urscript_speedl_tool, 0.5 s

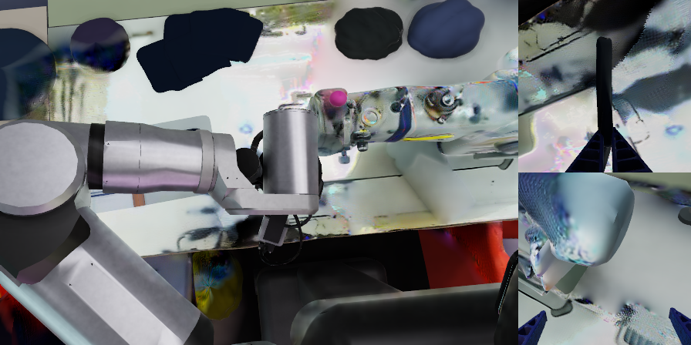R 683 648 143, -47 57 68, 83 1 56, 103. L 46 715 80, 2 100 0, -95 2 30, 9. Camera 852, -1 99 14, 100 1 0

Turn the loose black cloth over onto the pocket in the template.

speedl(in_tool([0.000, 0.000, 0.000, 0.00, 0.00, 0.00]), a=5) # right
rq_move(0) # right
speedl(in_tool([-0.102, 0.179, 0.016, -0.33, 0.06, -0.52]), a=5) # left
rq_move(255) # left
